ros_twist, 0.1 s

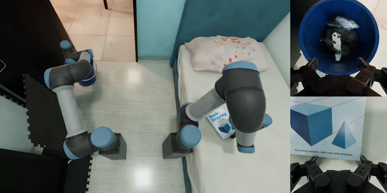R 49 -653 479, -6 -3 -100, 42 -91 0, 76. L 804 676 407, 26 14 -96, 46 -89 0, 85. Camera -180 34 1493, 47 -3 -88, -2 -100 2

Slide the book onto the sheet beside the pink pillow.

right_twist: {linear: {x: 0.202, y: 0.125, z: -0.003}, angular: {x: 0.00, y: 0.00, z: -0.32}}
right_gripper: {position: 0.077}
left_twist: {linear: {x: 0.000, y: 0.000, z: 0.000}, angular: {x: 0.00, y: 0.00, z: 0.00}}
left_gripper: {position: 0.085}
